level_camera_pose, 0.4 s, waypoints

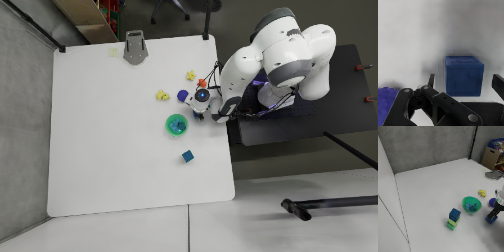R 64 1079 260, 0 100 0, 23 0 -97, 87. Camera 1131, 0 99 15, 100 0 0
R516770315500600500523500403087

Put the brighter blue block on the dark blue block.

R515774315500600501525500403087
